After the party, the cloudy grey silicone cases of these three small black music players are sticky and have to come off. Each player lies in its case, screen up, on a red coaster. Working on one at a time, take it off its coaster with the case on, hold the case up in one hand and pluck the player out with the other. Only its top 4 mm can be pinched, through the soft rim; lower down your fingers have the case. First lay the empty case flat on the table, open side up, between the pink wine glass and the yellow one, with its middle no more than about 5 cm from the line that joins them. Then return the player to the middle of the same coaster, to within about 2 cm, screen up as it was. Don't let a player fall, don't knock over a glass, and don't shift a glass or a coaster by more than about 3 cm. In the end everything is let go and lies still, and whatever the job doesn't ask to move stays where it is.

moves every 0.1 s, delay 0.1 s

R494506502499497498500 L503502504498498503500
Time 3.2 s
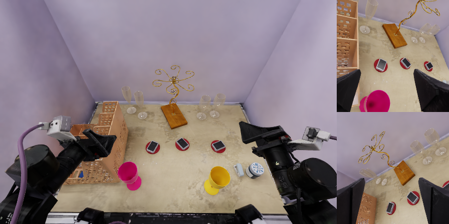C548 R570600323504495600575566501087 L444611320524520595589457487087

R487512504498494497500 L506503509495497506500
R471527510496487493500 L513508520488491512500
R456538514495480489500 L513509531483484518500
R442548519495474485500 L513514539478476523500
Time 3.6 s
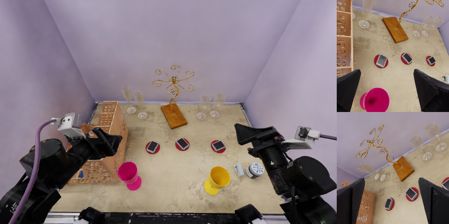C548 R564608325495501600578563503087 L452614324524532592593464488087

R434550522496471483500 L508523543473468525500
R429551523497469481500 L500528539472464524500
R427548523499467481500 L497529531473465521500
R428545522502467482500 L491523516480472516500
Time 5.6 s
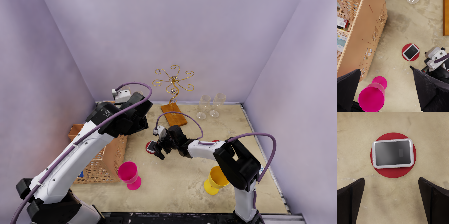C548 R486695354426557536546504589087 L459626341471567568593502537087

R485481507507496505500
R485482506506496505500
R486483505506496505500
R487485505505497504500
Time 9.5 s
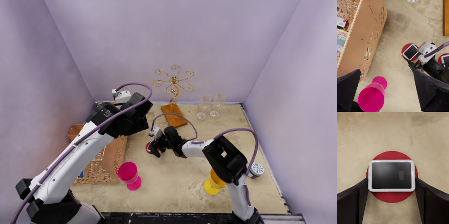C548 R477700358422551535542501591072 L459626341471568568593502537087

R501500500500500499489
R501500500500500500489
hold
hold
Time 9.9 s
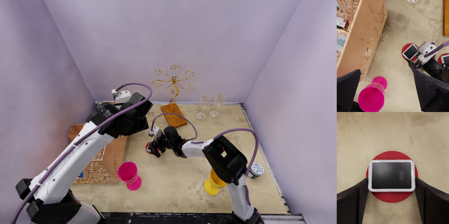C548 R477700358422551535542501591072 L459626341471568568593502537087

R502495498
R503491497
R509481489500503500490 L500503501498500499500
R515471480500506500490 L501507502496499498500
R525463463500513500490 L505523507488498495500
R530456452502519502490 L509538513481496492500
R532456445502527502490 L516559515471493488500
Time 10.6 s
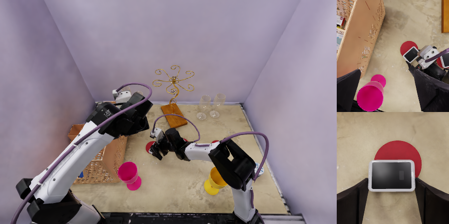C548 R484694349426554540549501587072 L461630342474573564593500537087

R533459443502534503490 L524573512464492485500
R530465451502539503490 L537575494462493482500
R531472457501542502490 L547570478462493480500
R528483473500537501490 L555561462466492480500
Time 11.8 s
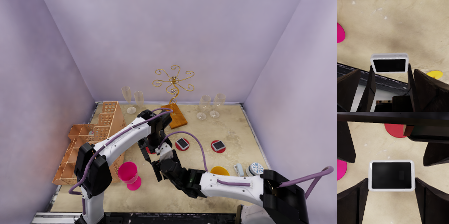C548 R493678323455552572585499553071 L489672329499600502587500549087

R505499502 L502507497496498501500
R504501501 L501507496496499501500
R501502501 L500508496496499501500
L500508496496499501500
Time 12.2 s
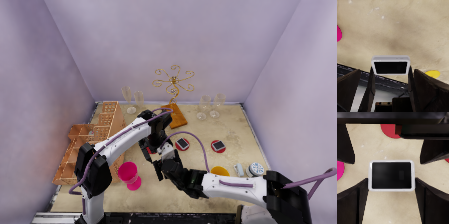C548 R495678324457551574586498551071 L490672329500600503586498550087

L500507495496499502500
R498499501 L499506496496499502500
R498499501 L499504497497500501500
L498500497
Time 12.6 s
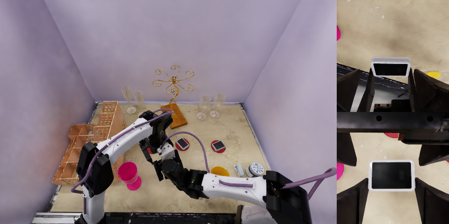C548 R495678324457551574586499551071 L491675329499600500586501551087

L498498498
L498497498
L498498499
L498498499
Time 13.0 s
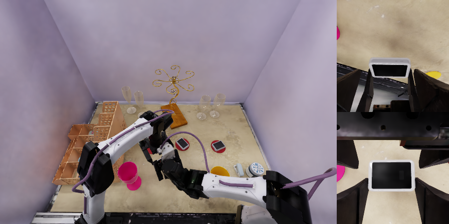C548 R494677324456550574586499551071 L491675328499600499586501551087

L499498500
L499498500
L499498500
L500498500
L500498500
L500498500
L500498500
L500498500
hold
L500498500
L501500500
L502501499
L504505498501500499500
L505508497502500498500
L506509497
L509506500503500497500
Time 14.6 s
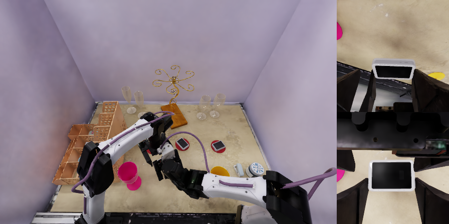C548 R495678324456551574586499551071 L490677326498600497586503550087

L510503504504499497500
L508502504503499497500
L507501503503499497500
L505500504502498498500
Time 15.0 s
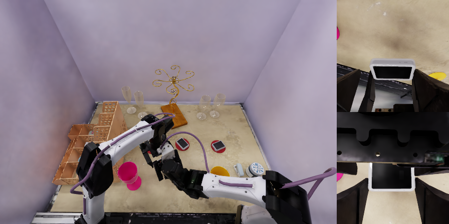C548 R495678324456551574586499551071 L491678326499600498587502549087

L505500503502498498500
L505499504502498498500
L505499503502498498500
L504499502
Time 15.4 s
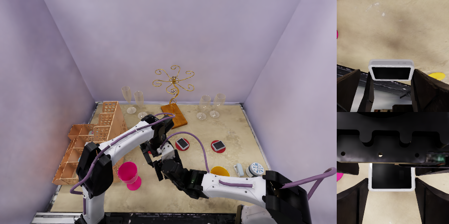C548 R495678324456551574586499551071 L491678326500600499587501550087

L502499501
hold
hold
hold
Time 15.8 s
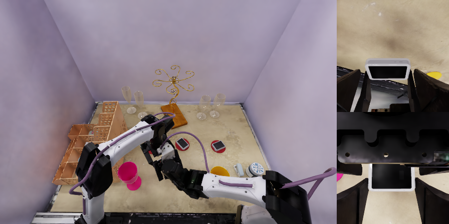C548 R495678324456551574586499551071 L492678327501600500586499551087

hold
L499501500
L500502500
L500502500
L500503500
L500503500
L500503500
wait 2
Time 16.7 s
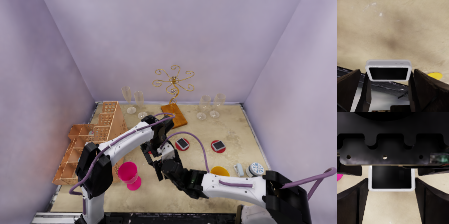C548 R494678324456551574586499551071 L492678327501600500586499551087

hold
hold
L500500500500501500469
L500500500500501500469
L500500500500501500478
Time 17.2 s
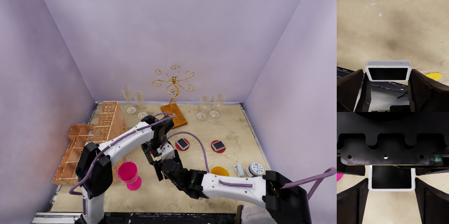C548 R494678324456551574586499551071 L493678327502600501586498551066

L499500499500500501491
L499501499499500501491
L499500500500500500491
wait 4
L499498500
L499495499
L499489499
L499483499
L500479500
L501477501
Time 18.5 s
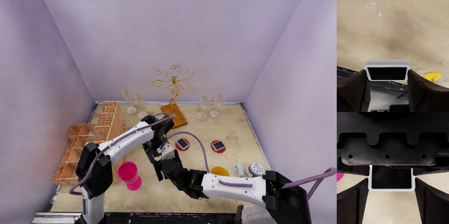C548 R494678324456551574586499551071 L493677327501600500586499551066

L500482501
L500488500
L500491501
L501492501
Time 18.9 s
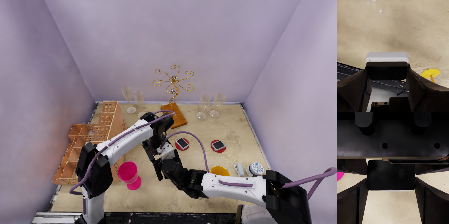C548 R494678324456551574586499551071 L492674327501600500586499551066

L501492502
L502492503
L502493503
L501495502
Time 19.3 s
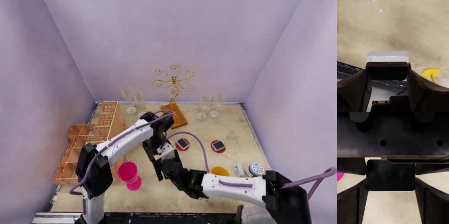C548 R494678324456551574586499552071 L493673327502600501586498551066

hold
hold
hold
hold
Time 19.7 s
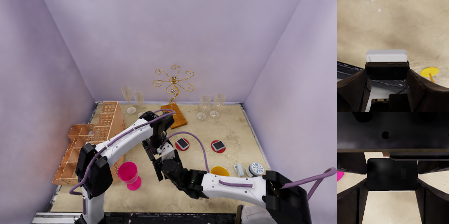C548 R494678324456551574586499551071 L493672327502600501586498551066

R501500499 L498500503
R502500497 L497499506
R505502493 L492499514
R507503489 L488498521
R509506479499498500490 L483502526499504501490
R508509470499496500490 L481507528498507502490
R501520463499489500490 L486517521496519503490
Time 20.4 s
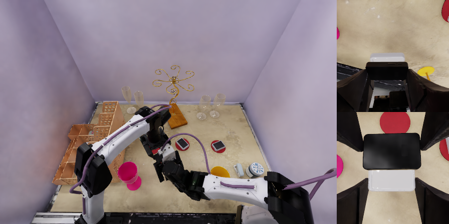C548 R496679320456551574585498552071 L489668334504600504587494550066

R495530460499484501490 L490522514496528504490
R485540468499481501490 L494525507496539504490
R475544475499479503490 L496525503497545503490
R469538486499482504490 L497525502497550503490
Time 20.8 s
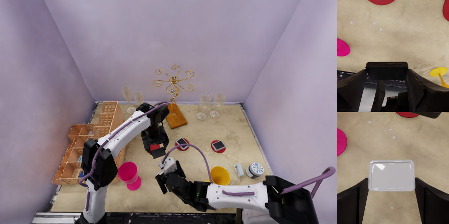C548 R497687312450552569579496561071 L487671337502600502596497528066

R471531491499486504490 L499525502498552502490
R476514494499491506490 L501526507498554502490
R481503496500494507490 L501527509499554502490
R486498497499495506490 L499530522499555501490
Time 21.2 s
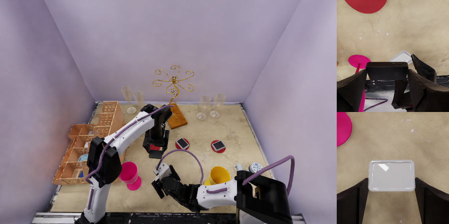C548 R491698311443553563573496569071 L486676338501600499597499476066

R489498496499496505490 L495532532500554501490
R492500496499496503490 L493535546500554501490
R493501495499496502490 L489538553500554501490
R494502495498496502490 L486539552500547502490
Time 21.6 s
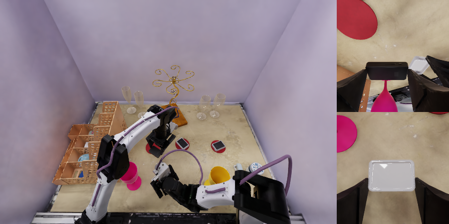C548 R489697311441551563572497569071 L487683347501600500573499432066

R495502495498496501490 L483540545499541503490
R496502496498497501490 L485534529498530503490
R497502497 L491529519499521502490
R498501498 L494522511499513502490
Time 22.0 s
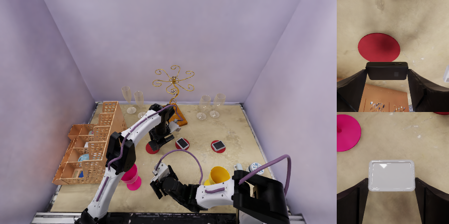C548 R488698310439551560570499571071 L483690357500600498548499412066

L496517509500507501490
L496517506499503501490
L496517505
L496517505
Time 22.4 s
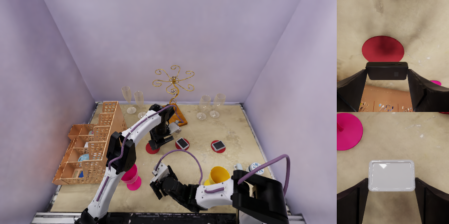C548 R488698310439552560570499572071 L483690358501600499543499410066

L496517504
L496516504
L497513502
L497508500
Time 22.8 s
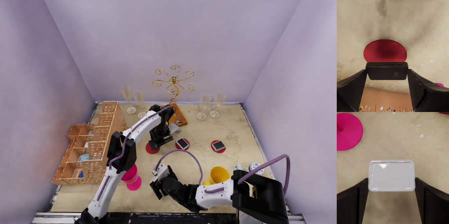C548 R488698310439552560570499572071 L482694360500600499543499410066

L499503499
hold
L500498499
L500497499
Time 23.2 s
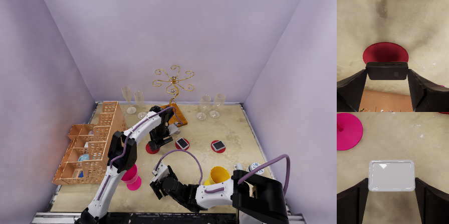C548 R488698310439552560570499572071 L482696360499600498543498410066

L500497499
L500497499
L500497499
L501497499
L501496500
L501496500
L501496500
R500501501 L501496500
R499502502 L501497500
R497504502 L501496500
R495507503 L501497500
R494508503 L501497500
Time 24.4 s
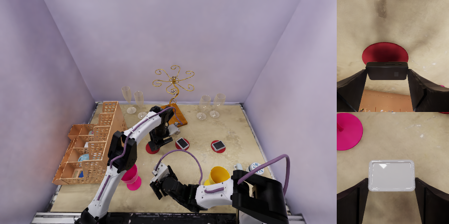C548 R488699310439552560570499572071 L482696359499600497543498410066

R494506503 L501497500
R495503502501500501517 L500499501
R496501501501500501517 L500500501
R498498501501500501514 L499505501
